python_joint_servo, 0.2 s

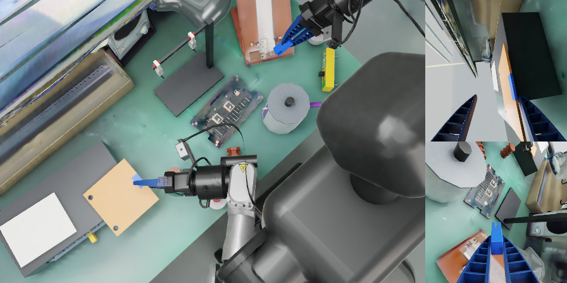R joints -8 -70 15 -91 -119 61 121, 341 -259 187, 19 74 -65, 61 43 67, 16. L joints 0 15 -49 -93 -73 97 77, 316 289 132, 64 74 -20, -13 -15 -98, 63. Camera 124 212 1202, 14 -13 -98, -67 -74 0
right.servo_j([-0.135, -1.214, 0.265, -1.588, -2.085, 1.064, 2.111])
right.gripper.move(0.016)
left.servo_j([-0.007, 0.269, -0.850, -1.616, -1.276, 1.694, 1.345])
left.gripper.move(0.063)

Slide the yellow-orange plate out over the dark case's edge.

right.gripper.move(0.000)
left.servo_j([0.046, 0.233, -0.869, -1.665, -1.336, 1.702, 1.394])
left.gripper.move(0.064)
